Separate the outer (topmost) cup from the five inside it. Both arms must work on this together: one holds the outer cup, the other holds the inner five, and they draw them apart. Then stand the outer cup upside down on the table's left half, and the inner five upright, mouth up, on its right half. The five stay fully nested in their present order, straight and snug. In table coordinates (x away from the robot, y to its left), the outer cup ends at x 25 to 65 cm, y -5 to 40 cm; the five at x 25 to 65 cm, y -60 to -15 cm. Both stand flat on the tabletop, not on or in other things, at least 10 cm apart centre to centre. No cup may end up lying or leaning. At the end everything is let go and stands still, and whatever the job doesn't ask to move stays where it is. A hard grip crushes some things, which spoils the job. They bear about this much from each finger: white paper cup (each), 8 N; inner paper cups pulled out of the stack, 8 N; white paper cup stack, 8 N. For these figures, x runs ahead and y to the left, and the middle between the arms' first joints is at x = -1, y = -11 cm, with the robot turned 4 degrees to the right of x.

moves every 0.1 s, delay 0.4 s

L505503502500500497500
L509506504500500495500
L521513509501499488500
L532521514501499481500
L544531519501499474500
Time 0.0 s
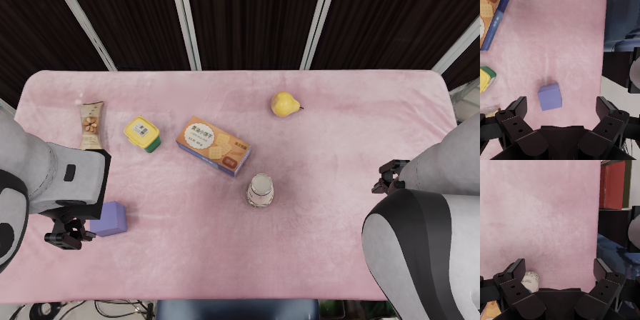C568 R561638276500600498495498400085e556551159 L435636280501600499499499400085e431551162

L551539522501499469500
L558545526501499464500
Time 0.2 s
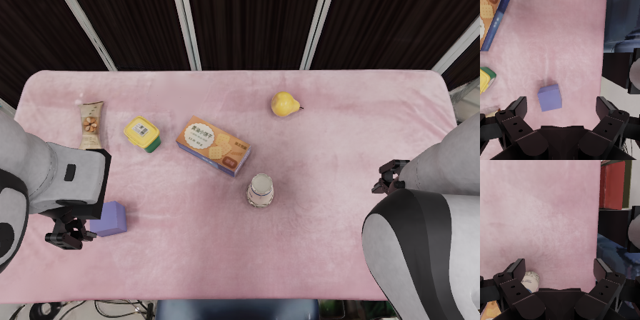C568 R561638276500600498495498400085e556551159 L437636280504600499499499400085e430551163

L562548528501498462500
L565550530501498461500
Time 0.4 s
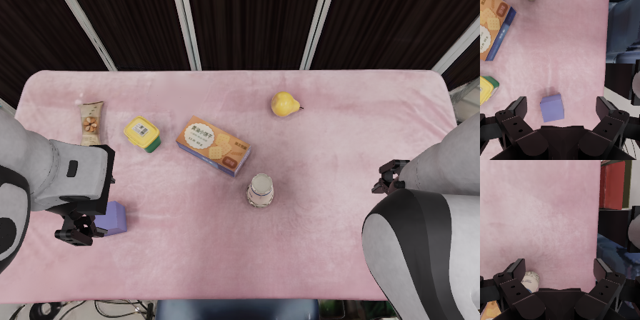C568 R561638276500600498495498400085e556551159 L445640283520598501500501400085e428549167

L565552532501497461500
L564553533501497462500
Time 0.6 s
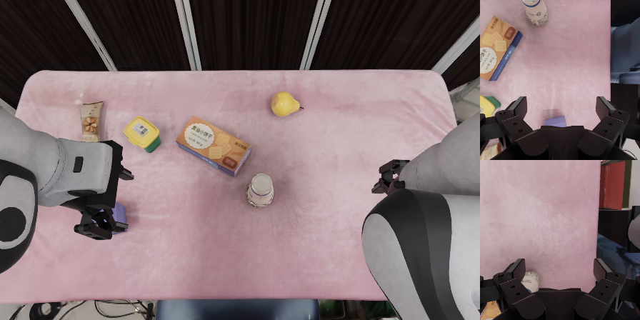C568 R561638276500600498495498400085e556551159 L452644286534594501501501400085e425548171

L561554536501497463500
L557551538502498466500
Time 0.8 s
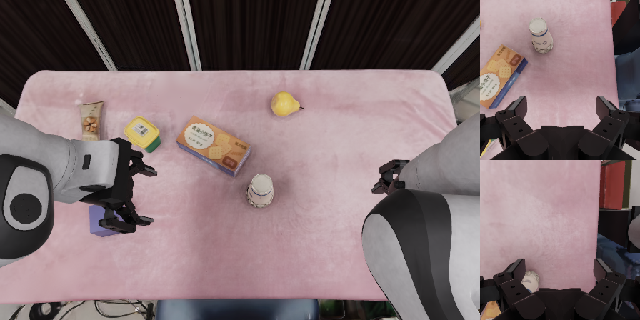C568 R561638276500600498495498400085e556551159 L462649290554584502502502400085e422545181

L554549540503498468500
L547545539503499472500
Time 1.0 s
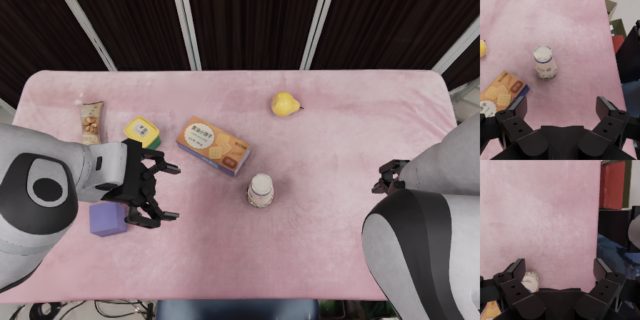C568 R561638276500600498495498400085e556551159 L473655293572569504504501400085e423544194

L541542535503499475500
L531534528503499481500
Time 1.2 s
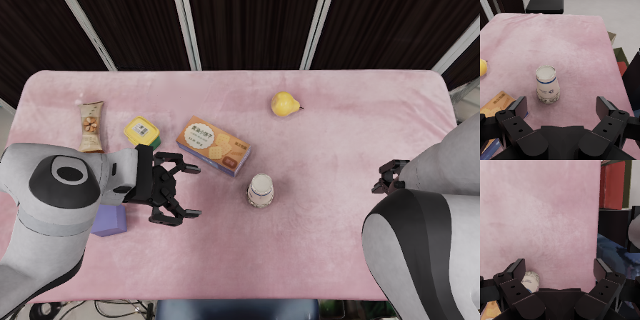C568 R561638276500600498495498400085e556551159 L483662296584554505506499400085e428544208

L524526522502499485500
L514515516502499491500
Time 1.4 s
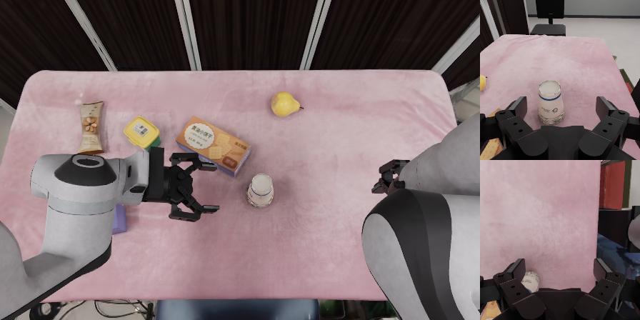C568 R561638276500600498495498400085e556551159 L491667300592539507508499400085e436547223

L506506512502499494500
L501500509502499496500
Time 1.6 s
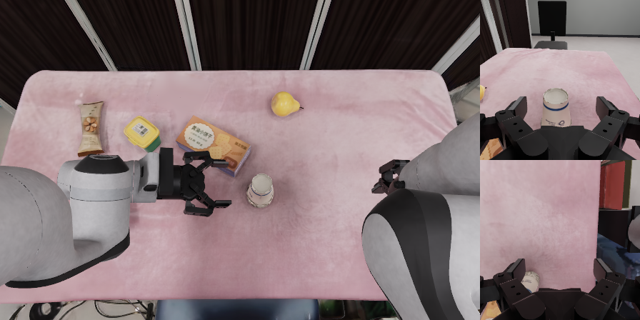C568 R561638276500600498495498400085e556551159 L497672304595529507508499400085e443552234

L499497506502499496500
L499498505502499497500
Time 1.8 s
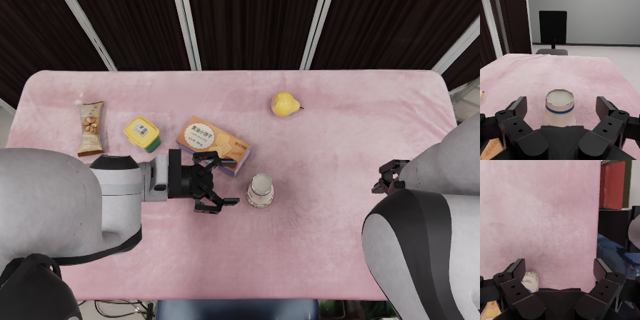C568 R561638276500600498495498400085e556551159 L500676305597524507508498400085e446556240

L500499503502499497500
L500501502
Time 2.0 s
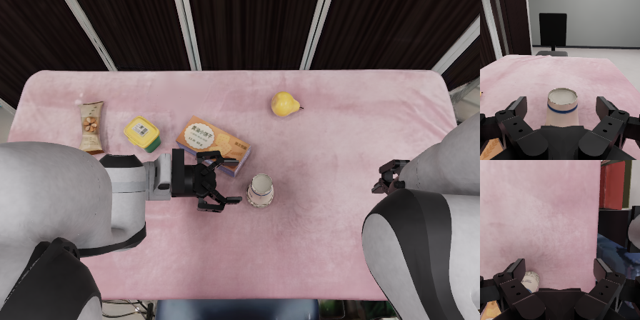C568 R561638276500600498495498400085e556551159 L500676306597524507508498400085e447558242

L501502501
L501502501
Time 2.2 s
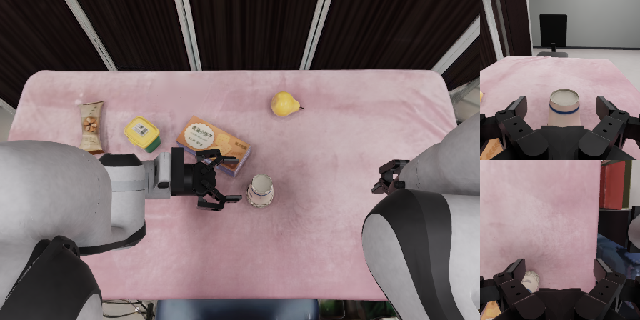C568 R561638276500600498495498400085e556551159 L500676307597523507508499400085e447558242

hold
hold
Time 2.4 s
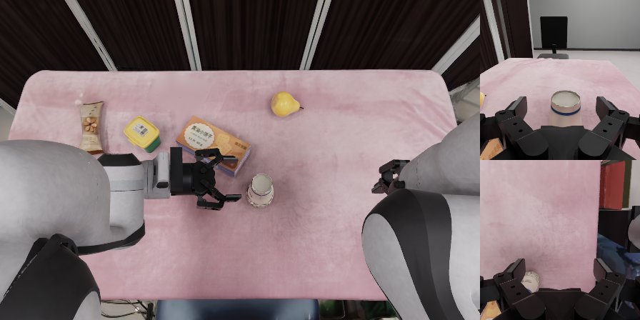C568 R561638276500600498495498400085e556551159 L500675307597521508508500400085e447558243

hold
hold
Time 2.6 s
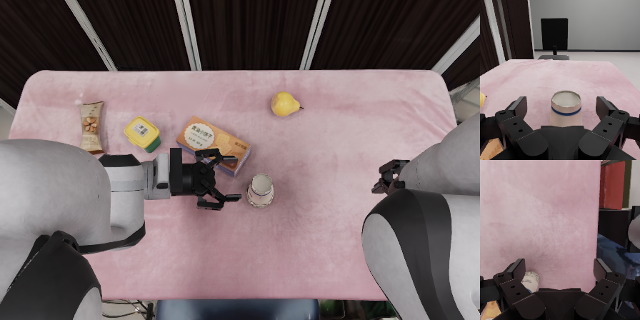C568 R561638276500600498495498400085e556551159 L500676307597521508509500400085e447558243

hold
hold
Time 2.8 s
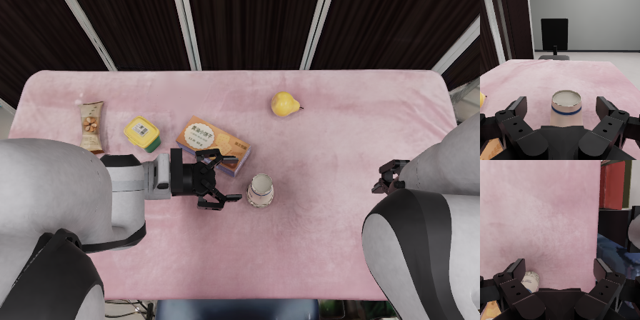C568 R561638276500600498495498400085e556551159 L500676308597521508508500400085e447559244

L506506497
L512512495
L526522494
L536531493
L544534496
L548534500
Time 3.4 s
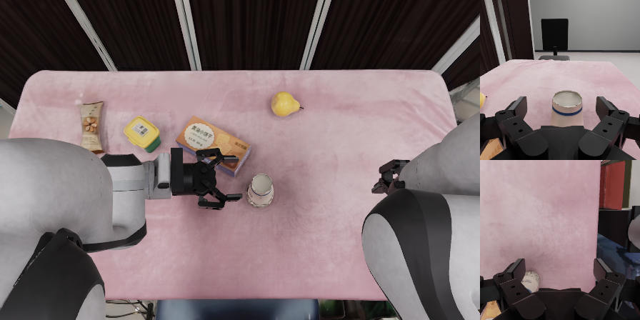C568 R561638276500600498495498400085e556551159 L501676308598520509509500400085e448559244

L541527503500501504500
L532520504500501504500
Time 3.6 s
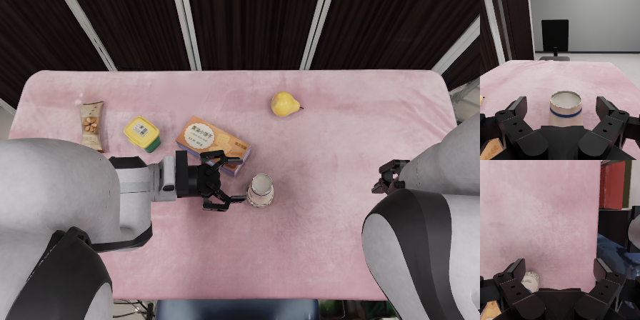C568 R561638276500600498495498400085e556551159 L506679307598519509509500400085e450561246

L518513504500501504500
L508509504500500504500
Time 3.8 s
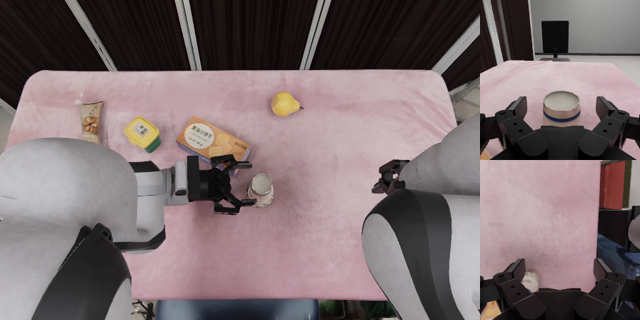C568 R561638276500600498495498400085e556551159 L513683306598517509509500400085e453564248

L502507503500500504500
L500506502500500504500
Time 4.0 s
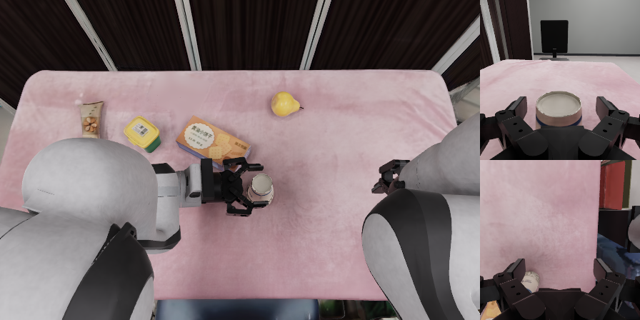C568 R561638276500600498495498400085e556551159 L519686306598517508509499400085e456566250

L500505501500500504500
L500505501500500504500
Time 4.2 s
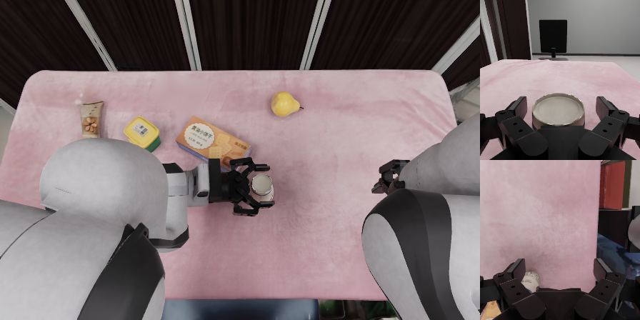C568 R561638276500600498495498400085e556551159 L521687306598517508508500400085e457567250

L501504500500500504500
L502502499
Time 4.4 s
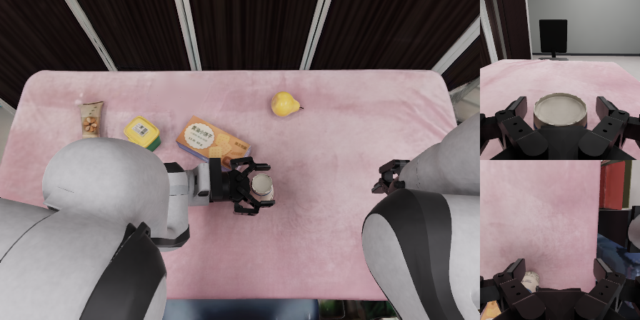C568 R561638276500600498495498400085e556551159 L521687307598518508508500400085e457567250

hold
hold
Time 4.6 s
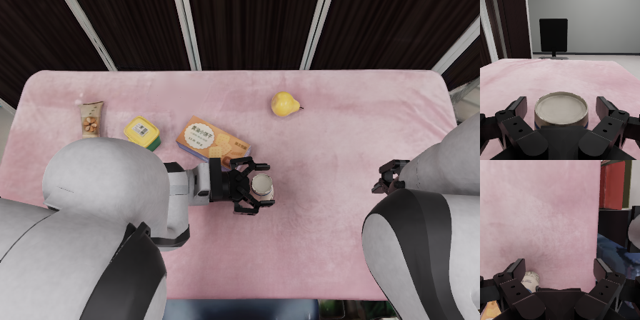C568 R561638276500600498495498400085e556551159 L520688307598519508509500400085e457567250

L499497501
L498497501
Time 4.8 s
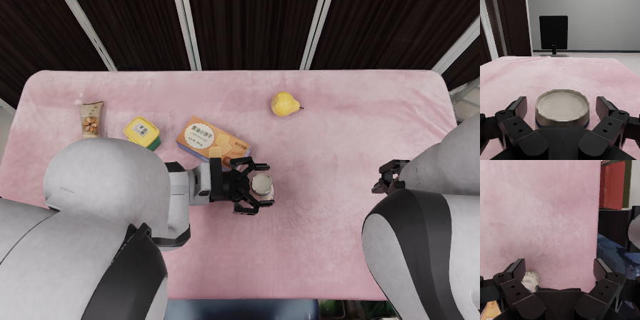C568 R561638276500600498495498400085e556551159 L521689307598521508508500400085e457567250

L498497501
L499497500
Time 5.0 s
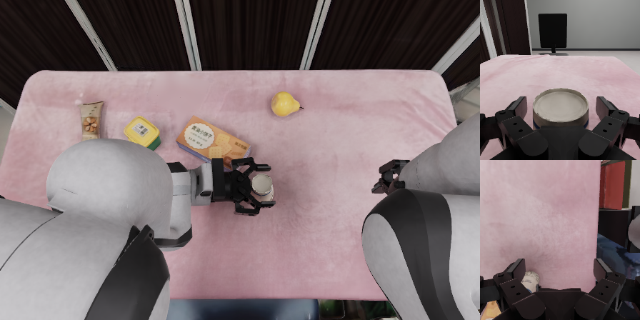C568 R561638276500600498495498400085e556551159 L521689306597521508508500400085e458567250

L500498499
L500499498
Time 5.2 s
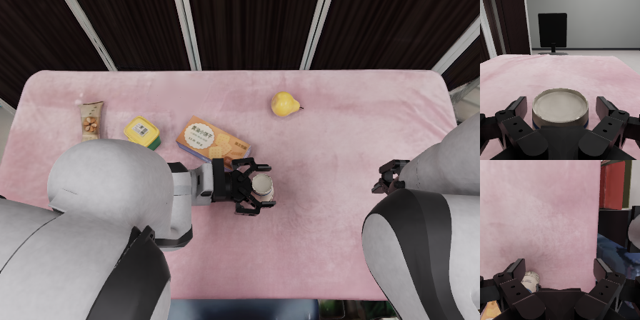C568 R561638276500600498495498400085e556551159 L521689307597521508508501400085e458567250

hold
hold
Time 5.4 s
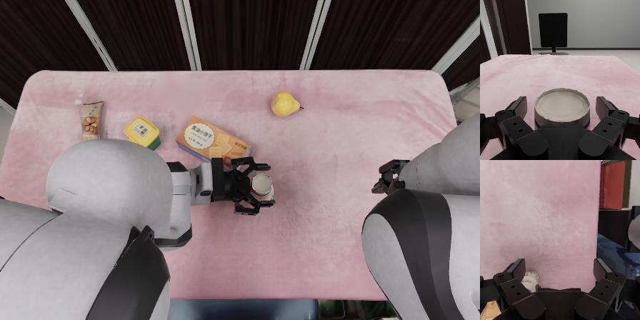C568 R561638276500600498495498400085e556551159 L521688307597521508508501400085e458567250

hold
hold
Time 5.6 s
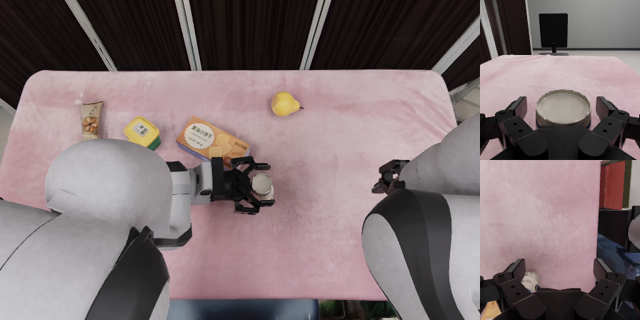C568 R561638276500600498495498400085e556551159 L521688307597521508508500400085e458567250

hold
hold
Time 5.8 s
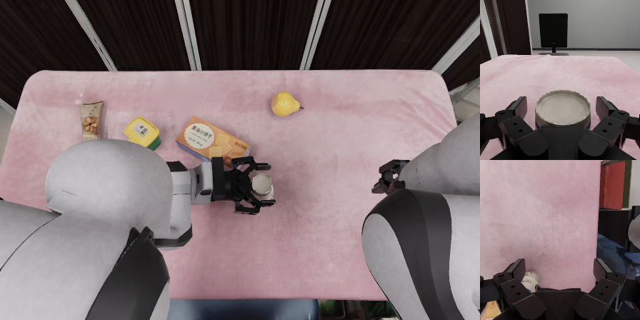C568 R561638276500600498495498400085e556551159 L521688307597521508508500400085e458567250

hold
hold
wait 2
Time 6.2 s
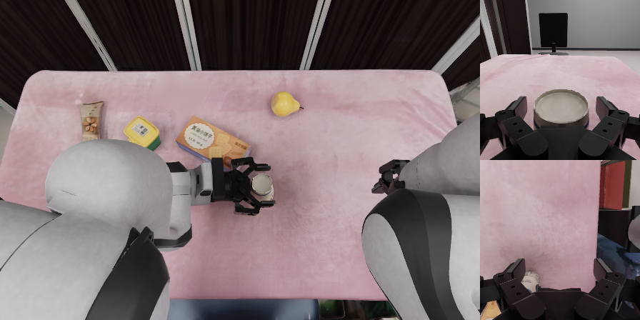C568 R561638276500600498495498400085e556551159 L521688307597521508508500400085e458567250

hold
L499500501500500500475
L499500501500500500475
R497503501500500503500 L500500500500500500478
R494505503500500506500 L500500500500500499487
R485512506501500514500 L500500500500500499491
